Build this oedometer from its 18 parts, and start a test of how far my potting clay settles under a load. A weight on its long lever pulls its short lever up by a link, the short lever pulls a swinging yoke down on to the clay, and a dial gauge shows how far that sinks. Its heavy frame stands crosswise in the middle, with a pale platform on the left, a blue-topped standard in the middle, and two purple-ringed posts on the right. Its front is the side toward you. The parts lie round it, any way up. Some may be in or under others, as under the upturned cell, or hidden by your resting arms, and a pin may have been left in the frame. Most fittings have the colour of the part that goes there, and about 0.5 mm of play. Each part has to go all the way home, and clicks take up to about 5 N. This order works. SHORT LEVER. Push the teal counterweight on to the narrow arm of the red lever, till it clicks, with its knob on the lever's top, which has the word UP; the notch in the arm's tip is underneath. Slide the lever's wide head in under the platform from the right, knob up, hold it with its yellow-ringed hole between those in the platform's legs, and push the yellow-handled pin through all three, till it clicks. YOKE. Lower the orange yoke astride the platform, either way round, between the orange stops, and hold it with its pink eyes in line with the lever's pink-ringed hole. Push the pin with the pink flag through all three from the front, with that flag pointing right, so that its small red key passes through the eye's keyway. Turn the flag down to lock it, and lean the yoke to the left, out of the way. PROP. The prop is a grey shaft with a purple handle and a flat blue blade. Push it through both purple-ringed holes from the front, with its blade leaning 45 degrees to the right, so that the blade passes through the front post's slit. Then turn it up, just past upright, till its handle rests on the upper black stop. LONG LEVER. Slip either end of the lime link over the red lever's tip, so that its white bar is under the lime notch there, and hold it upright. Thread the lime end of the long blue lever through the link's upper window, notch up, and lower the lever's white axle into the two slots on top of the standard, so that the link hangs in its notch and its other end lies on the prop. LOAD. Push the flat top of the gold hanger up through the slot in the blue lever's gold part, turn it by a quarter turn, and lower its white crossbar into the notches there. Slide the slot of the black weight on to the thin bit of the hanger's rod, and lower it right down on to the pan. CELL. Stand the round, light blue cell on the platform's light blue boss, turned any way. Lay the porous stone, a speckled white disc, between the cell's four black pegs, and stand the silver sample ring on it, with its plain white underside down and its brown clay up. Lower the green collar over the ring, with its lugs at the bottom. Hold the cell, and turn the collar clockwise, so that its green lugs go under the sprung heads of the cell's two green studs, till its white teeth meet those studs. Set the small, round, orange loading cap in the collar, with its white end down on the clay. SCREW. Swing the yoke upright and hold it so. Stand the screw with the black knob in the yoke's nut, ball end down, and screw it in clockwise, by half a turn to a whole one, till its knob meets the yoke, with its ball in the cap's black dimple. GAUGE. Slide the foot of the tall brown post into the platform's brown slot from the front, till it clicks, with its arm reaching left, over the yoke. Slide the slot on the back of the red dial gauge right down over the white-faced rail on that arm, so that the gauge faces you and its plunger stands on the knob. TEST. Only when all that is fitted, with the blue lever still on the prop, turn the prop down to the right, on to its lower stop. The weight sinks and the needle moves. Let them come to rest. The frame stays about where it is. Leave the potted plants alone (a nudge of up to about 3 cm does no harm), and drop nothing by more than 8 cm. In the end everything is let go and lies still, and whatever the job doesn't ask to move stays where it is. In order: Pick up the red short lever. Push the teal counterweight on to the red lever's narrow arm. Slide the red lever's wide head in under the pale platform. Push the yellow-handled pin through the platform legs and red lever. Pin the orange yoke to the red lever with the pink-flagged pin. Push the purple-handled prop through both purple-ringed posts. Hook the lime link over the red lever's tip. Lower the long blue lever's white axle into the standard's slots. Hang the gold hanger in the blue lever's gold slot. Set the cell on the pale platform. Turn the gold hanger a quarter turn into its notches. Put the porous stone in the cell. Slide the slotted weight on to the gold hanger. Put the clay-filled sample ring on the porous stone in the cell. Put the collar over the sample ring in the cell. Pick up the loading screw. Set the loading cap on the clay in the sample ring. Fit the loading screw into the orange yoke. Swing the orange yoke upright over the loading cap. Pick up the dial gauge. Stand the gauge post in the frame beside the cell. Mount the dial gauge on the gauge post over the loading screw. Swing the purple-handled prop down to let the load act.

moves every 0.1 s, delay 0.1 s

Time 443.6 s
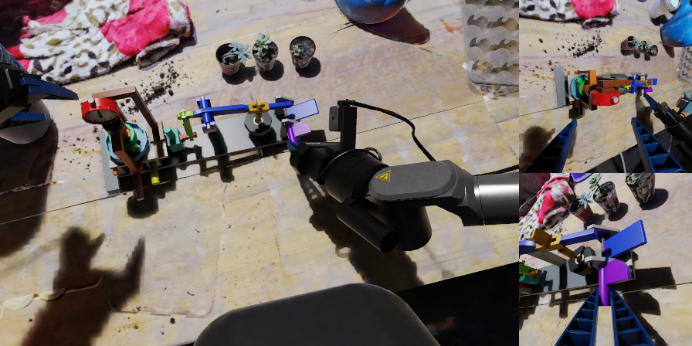C572 R515697327451562562585549518014e604618274 L427643320543583536584449518068e390604235

R500499500498500512490
R499499500498500511490
R499499501498500510490
R500499501498500509490
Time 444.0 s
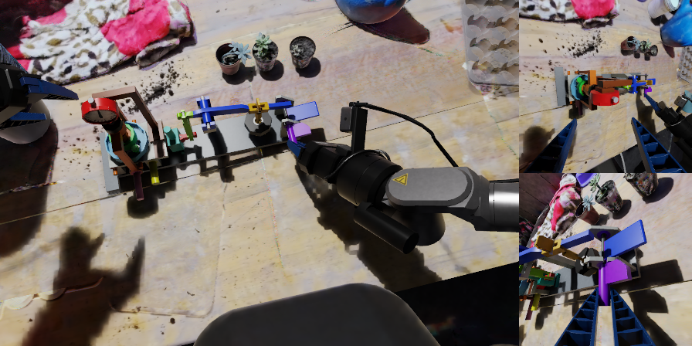C572 R514697327442555560576563516014e608620269 L427643320543583536584449518068e390604235

R500499501498500509490
R500499500498500508490
R500499500499500508490
R499499501499501508490
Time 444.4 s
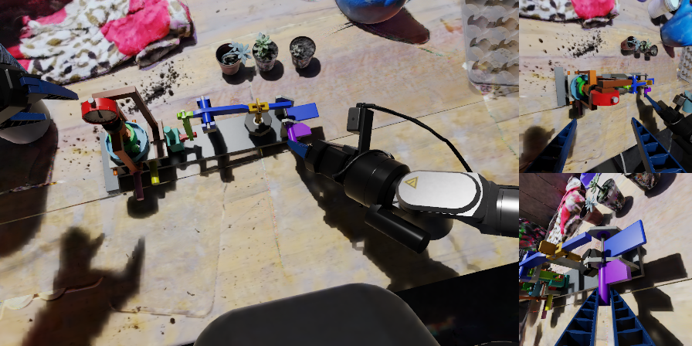C572 R514697327435549558568572514014e611624265 L427643320543583536584449518068e390604235

R499499501498501509490
R499499501498500509490
R500499501499500508490
R500499501499500505490
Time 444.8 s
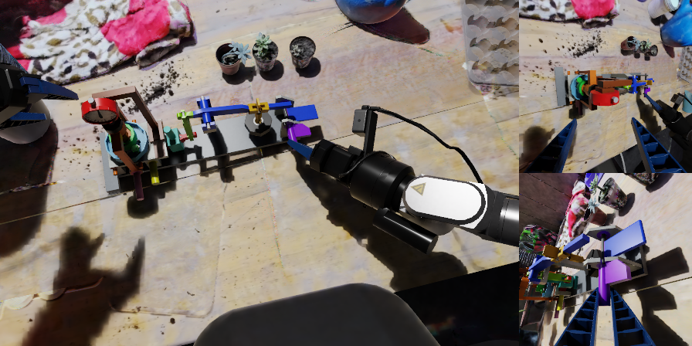C572 R514697327430543557559580512014e613630260 L427643320543583536584449518068e390604235

R499500501
R499499501
hold
hold
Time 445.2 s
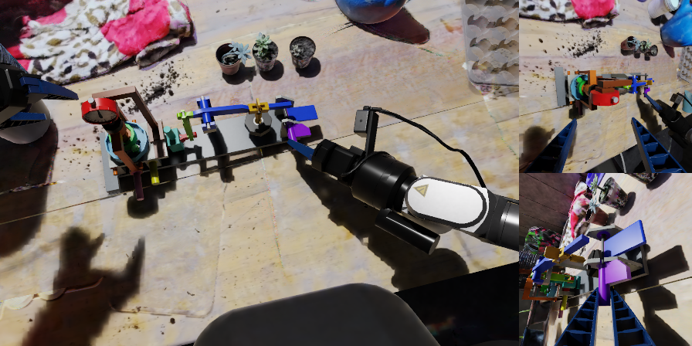C572 R514696327429541557557581512014e613633258 L427643320543583536584449518068e390604235

R499499500500501500517
R499499500500501500517
R499500500500500500514
hold
hold
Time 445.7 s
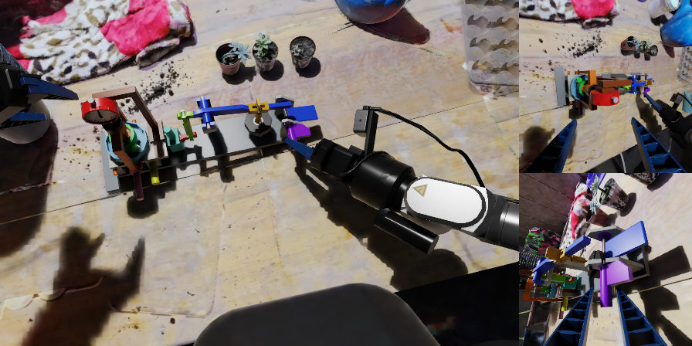C572 R514696327429541557557582512029e613632258 L427643320543583536584449518068e390604235

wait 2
R506496494
R513492489
R518491487
R516493487
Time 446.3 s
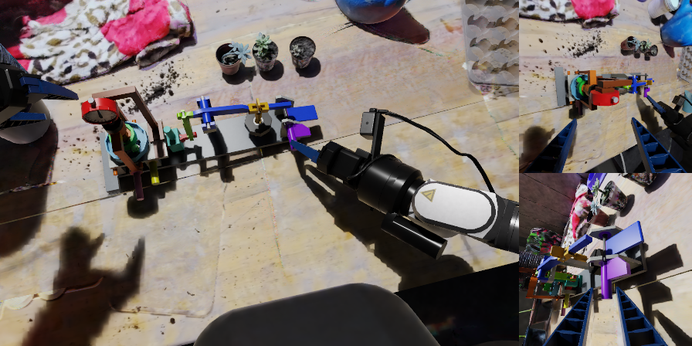C572 R517694325429541557556582511029e615631255 L427643320543583536584449518068e390604235

R513494489
R511495491
R509496493
R508497494
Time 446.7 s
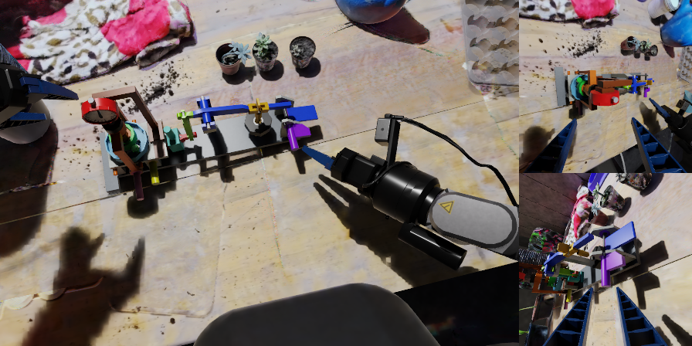C572 R522692321429541557557582511029e619628250 L427643320543583536584449518068e390604235

R506497495
R505497496
R505497496
R505497495
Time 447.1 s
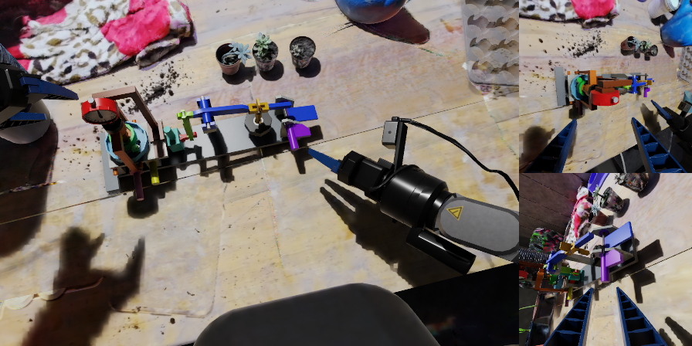C572 R524690319429541557557582511029e620626247 L427643320543583536584449518068e390604235

R505498496
R503499498
hold
hold
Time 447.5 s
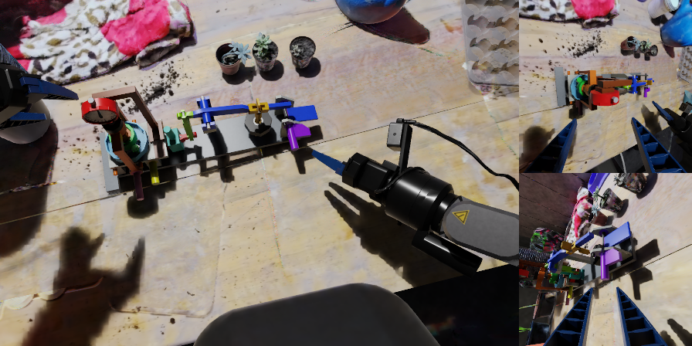C572 R526690318429541557557582511029e621626245 L427643320543583536584449518068e390604235

hold
hold
hold
hold
